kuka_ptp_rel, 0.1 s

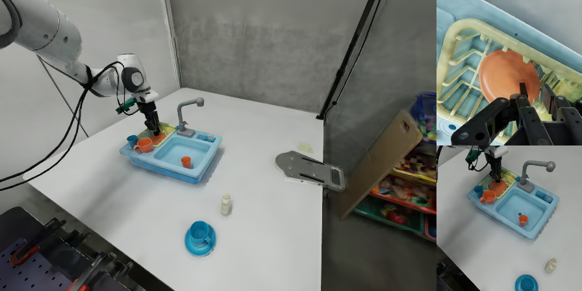R joints 20 61 -4 -72 -5 129 82, 702 187 94, -2 -15 -99, 86 50 -9, 26. Camera 212 -390 564, 70 34 -63, 43 -90 0

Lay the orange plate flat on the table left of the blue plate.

PTP_REL {A1 0.01, A2 -0.05, A3 -0.01, A4 -0.09, A5 0.01, A6 0.08, A7 0.00}
GRIP(24.8)
